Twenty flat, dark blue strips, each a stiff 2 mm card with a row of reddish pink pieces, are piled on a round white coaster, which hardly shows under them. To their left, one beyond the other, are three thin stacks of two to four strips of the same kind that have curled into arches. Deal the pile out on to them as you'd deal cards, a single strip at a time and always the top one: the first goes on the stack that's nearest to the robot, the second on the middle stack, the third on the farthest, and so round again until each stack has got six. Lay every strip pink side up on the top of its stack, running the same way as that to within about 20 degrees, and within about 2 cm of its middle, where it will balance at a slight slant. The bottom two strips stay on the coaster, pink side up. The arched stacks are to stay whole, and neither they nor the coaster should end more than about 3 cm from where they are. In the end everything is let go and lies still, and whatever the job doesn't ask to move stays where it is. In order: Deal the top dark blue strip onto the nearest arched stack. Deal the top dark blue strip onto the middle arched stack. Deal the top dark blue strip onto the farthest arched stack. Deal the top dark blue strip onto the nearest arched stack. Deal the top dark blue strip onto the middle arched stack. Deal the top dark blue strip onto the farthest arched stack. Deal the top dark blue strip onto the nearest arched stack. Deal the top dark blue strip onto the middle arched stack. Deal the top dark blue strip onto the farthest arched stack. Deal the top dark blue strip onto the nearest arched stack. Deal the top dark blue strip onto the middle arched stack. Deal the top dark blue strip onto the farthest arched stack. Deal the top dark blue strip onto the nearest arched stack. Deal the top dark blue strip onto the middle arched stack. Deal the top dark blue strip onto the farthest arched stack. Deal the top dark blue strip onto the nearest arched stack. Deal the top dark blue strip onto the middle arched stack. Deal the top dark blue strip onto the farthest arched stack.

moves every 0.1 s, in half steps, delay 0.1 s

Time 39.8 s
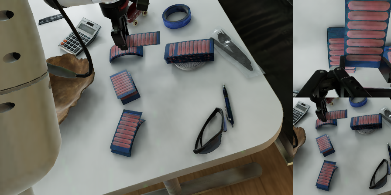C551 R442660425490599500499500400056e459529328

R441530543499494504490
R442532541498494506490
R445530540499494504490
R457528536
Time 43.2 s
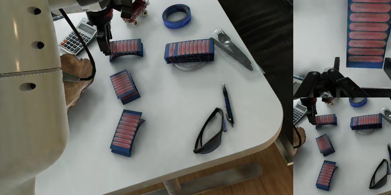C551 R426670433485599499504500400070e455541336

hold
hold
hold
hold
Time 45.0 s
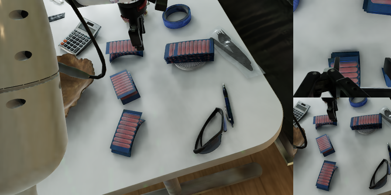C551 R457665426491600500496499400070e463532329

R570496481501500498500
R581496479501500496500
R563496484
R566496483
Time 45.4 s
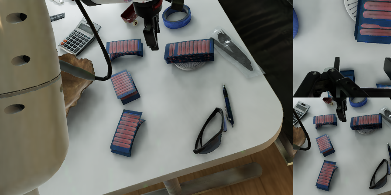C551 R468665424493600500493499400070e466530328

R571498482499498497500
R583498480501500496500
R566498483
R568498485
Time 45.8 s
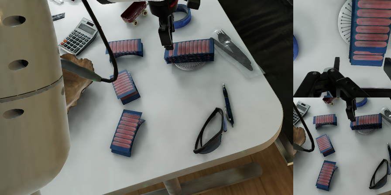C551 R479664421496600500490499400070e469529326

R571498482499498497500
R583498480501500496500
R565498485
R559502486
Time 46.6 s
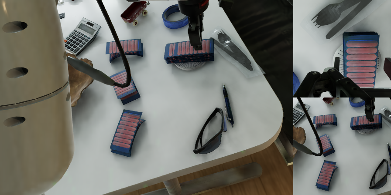C551 R499664416499600500485500401070e474529324

R527510499
R518516502
R511522505500494500500
R508528505
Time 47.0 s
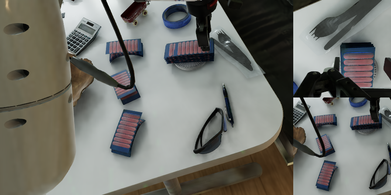C551 R503664414500600500485500401070e475529323

R508532505
R510534507
R512534508
R512530508
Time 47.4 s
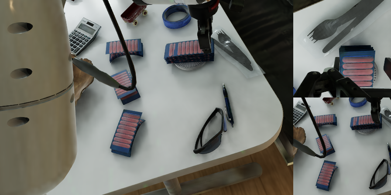C551 R504666414500600500485500401070e476530324

R508524510
R507518512
R506514513
R506514513
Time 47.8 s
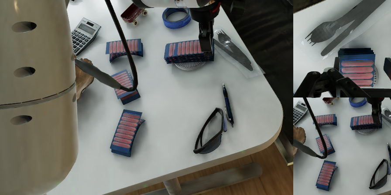C551 R505668413500600500485500401070e476530324

R506514513
R504514512
R504510512
R501506510
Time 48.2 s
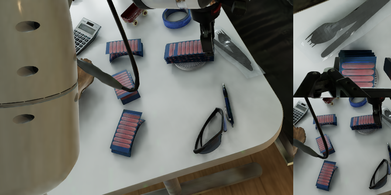C551 R505669414500600500487500401070e477531325

R499502509
R497500505
R497498501
R497498498
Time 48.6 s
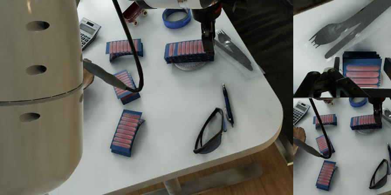C551 R506670415500600501487501401070e478533326

R498498496
R499498494
R499498494
R499498494
R499498494
R499498494
R499498494
R499498494498502499493
R501498496498502499493
R499498497498502499477
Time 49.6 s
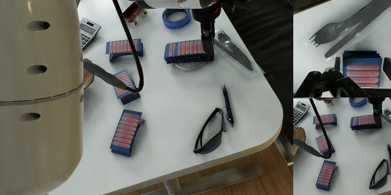C551 R505670415500600500487500401066e478533326

R499496497498502499482
R501496498500502500485
R501496498500502500489
R500490500500502500489
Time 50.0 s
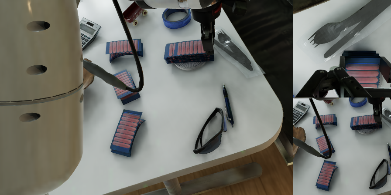C551 R505670415500600500487500401056e478533325

R500484500500502500489
R500472500
R500466500
R498468499
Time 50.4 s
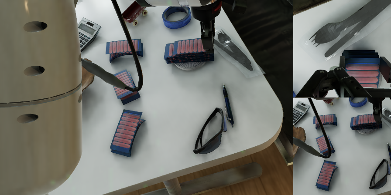C551 R505668415500600500487500401056e477532325

R497474498
R498484496
R496492495
R496498495
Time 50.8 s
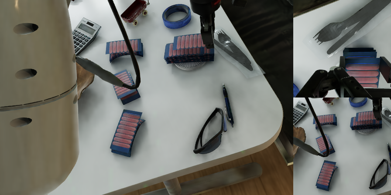C551 R506664415500600500487500401056e477530324

R494500494
R496500495
R496500495
R497498498
R496498499
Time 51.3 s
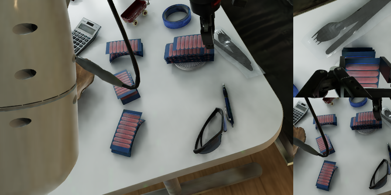C551 R506665415500600499487499401056e477530324

R497498501
R496498502
hold
hold
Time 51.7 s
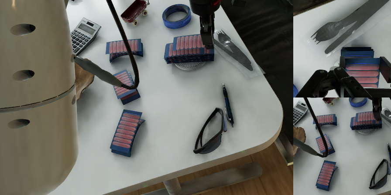C551 R505664414500600499487499401056e477529323

hold
hold
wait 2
R487502491501490498490
R475502479502482497490
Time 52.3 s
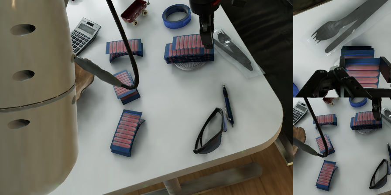C551 R505664415500600500486500401056e476529323

R454500460502468497490
R441498444502456494490
R454494450502462494490
R452492445501458491490
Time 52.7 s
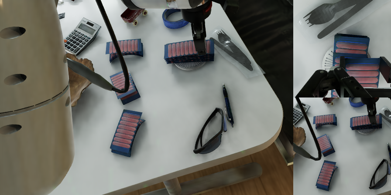C551 R498665411499600501498501400056e475526321

R451490439502454489490
R465492451501462491490
R456492447503458492490
R451492444504452491490
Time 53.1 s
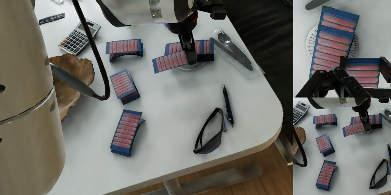C551 R490665403501600502516502401056e472521317

R463492454503460492490
R456492450501458491490
R451490447504452491490
R463490459503460492490
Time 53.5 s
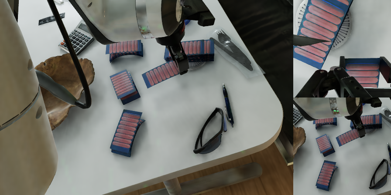C551 R482665396502600504534503406056e469518313

R454492453503458492490
R451490451504454491490
R463490461503460492490
R455490456503458492490
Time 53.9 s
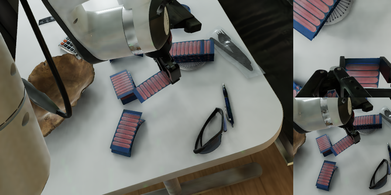C551 R474665389503600506551504414056e466514310

R449488454504452491490
R459490464504460491490
R451490458504458491490
R446488455505452492490
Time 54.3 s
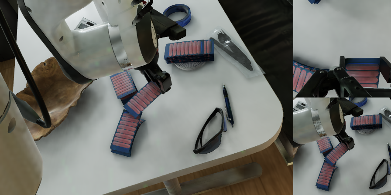C551 R466665382504600508566503425056e463512307

R460488466504460493490
R454490460504458493490
R451490461505454492490
R459490468504462493490
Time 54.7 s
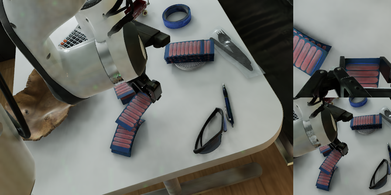C551 R459665375504599510578503438056e460510304

R460494469504462493490
R468496476504466493490
R471498479504466493490
R475500484504472493490
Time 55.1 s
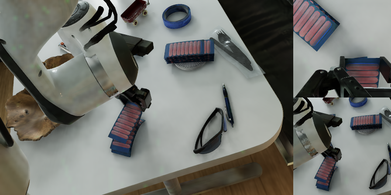C551 R451666369504599512588502452056e458508302

R484496492504480493490
R492502502503486495490
R496506507503490495490
R499510509504492498490
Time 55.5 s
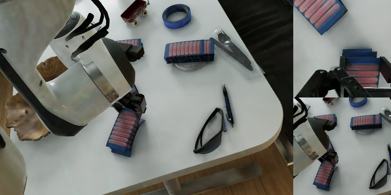C551 R448667366504599512592501461056e456508302

R498516511504494498490
R496520509501494498490
R496524509501494498490
R497520515
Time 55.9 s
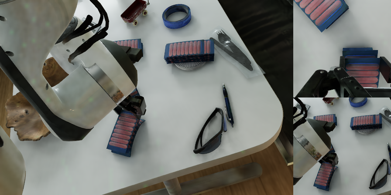C551 R447668365505599513593501463056e456509303

R500516519
R502512523
R504510524
R505510525
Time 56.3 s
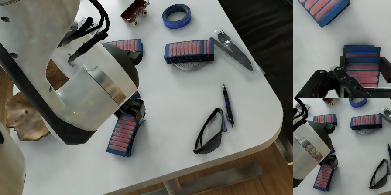C551 R447669364504599513593501463056e456509304

R505510525
R503508521501498498514
R500508514501498498514
R500504507500498500514
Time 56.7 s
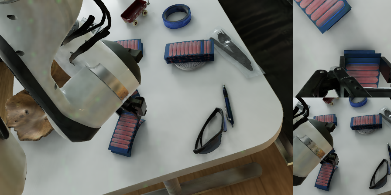C551 R447670366505599514593500464061e455510306

R499502502500500500505e508502503
hold
R501496498
R502496497
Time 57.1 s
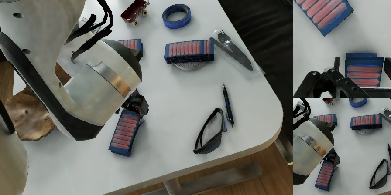C551 R447671367505599514594500465070e456511307

R501496498
R502496497
R502498497
R502498497
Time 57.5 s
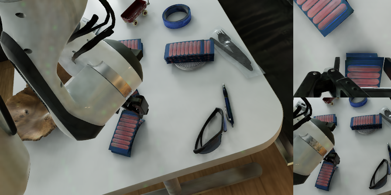C551 R447671367504599514593501464070e457511307

R502498497
R502498497
R502498497
R501496498
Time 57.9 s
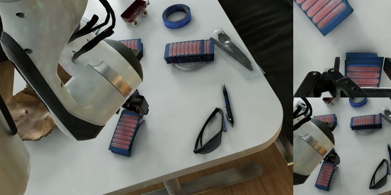C551 R447671367505599514594501465070e457511307

hold
hold
hold
hold
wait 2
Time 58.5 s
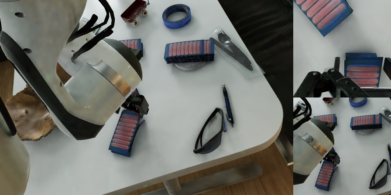C551 R447670367505599514594500465070e457511307

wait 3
R503488499
R503474502500504500500
R515468524499520502500
R526468544498534503500
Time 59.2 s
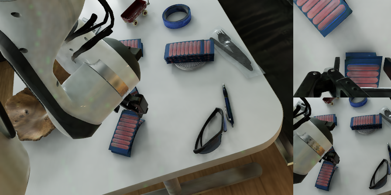C551 R447669368505599514592500462070e457510305

R534476561497542505500
R538486573497546505500
R537496582497548505500
R535502585497550508500
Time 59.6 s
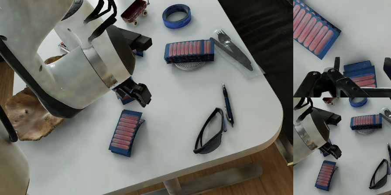C551 R453664374507599511581501442070e458509303

R528510588496552509500
R527518590495554511500
R526520591495554511500
R525522593495554511500
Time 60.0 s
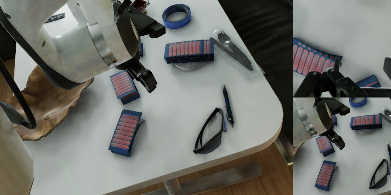C551 R459662384508599509563502423070e459510305

R528524592495554511500
R530524594495556511500
R532524593495556511500
R535526592495556508500
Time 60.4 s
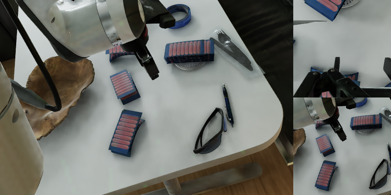C551 R464661395506600506539503408070e462514310

R537528593495556508500
R535530592495554508500
R522532572496538507500
R517536566496534507500
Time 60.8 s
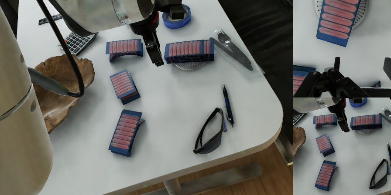C551 R470660406504600503513502401070e465518316

R512538558496532507500
R513538556496530507500
R512536551497526505500
R509540542498518503500
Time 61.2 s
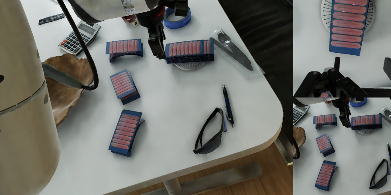C551 R472662412502600501497502400070e466522320

R504544534498512503500
R501546527496508502500
R501548524496506502500
R502546523496506502500
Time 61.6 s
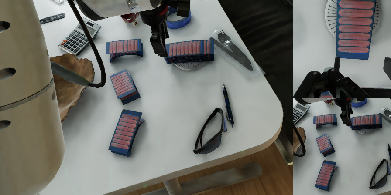C551 R474664415501600501491501400070e467525323

R502546523497506501500
R501540520
R501536517
R501530517
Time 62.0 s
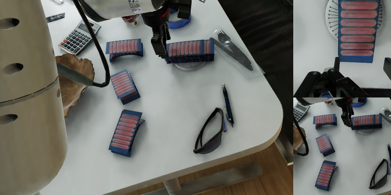C551 R474667416501600500489500401070e468527324

R500528514
R500526514
R501526513
R500524512
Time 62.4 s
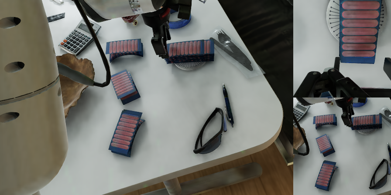C551 R474667417501600500488500401070e467528325

R499518509
R500510507
R501502503
hold
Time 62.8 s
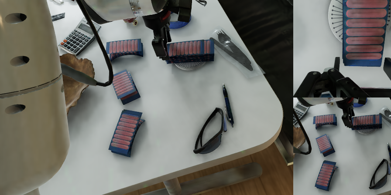C551 R474671418501600500487500401070e467531328

R501494498
R501496496
R501496496
R501496496
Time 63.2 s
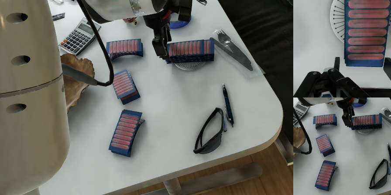C551 R474671419501600500487500401070e467531328

R501496496
R501496496
R501496496
R501496496
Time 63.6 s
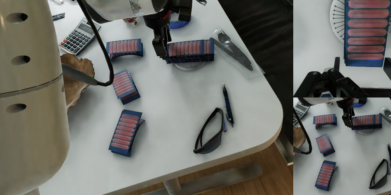C551 R474671419501600500488500401070e467531328

R503496495
R505494496
R505496496502500501493
R503496495501500503493
R502498494499500502477
R499500494500500500483
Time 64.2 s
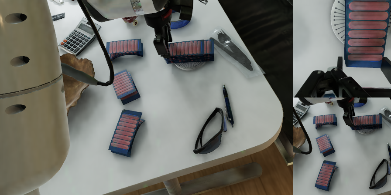C551 R475670419500600500488500401061e467531328

R498500496500500500485
R498500496500500500489
R498494496500500500489
R498488496500500500489
R498476496
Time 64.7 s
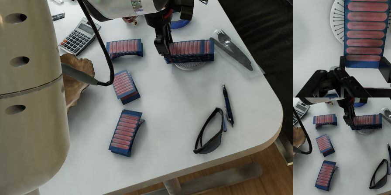C551 R475670419500600500488500401056e467530327

R498468496
R496468495
R496474495
R494484494
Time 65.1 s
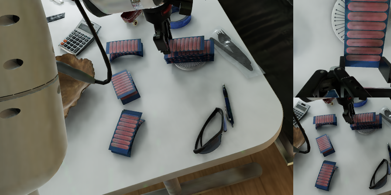C551 R475666419501600500488500401056e467529326

R494494494
R496500495
R496500495
R497500498
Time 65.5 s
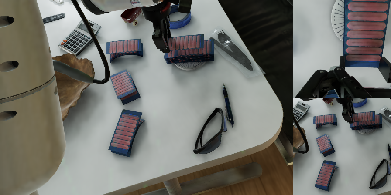C551 R475665418501600500488500401056e466527325

hold
hold
hold
hold
